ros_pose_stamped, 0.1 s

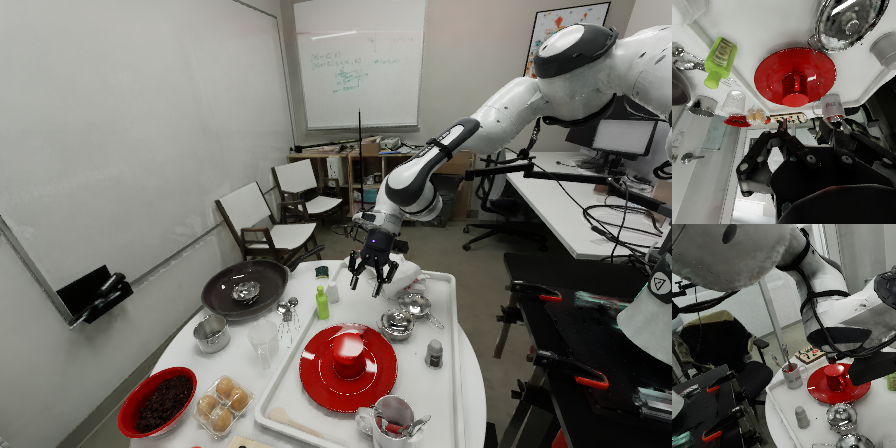R 552 -86 191, 19 68 -71, -96 27 0, 60. Camera 424 463 669, 29 -85 -44, -95 -29 -8
pose: {position: {x: 0.5525, y: -0.0860, z: 0.1914}, orientation: {x: -0.557, y: 0.737, z: 0.230, w: 0.305}}
gripper: {position: 0.0602}

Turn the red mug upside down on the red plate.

finished: true
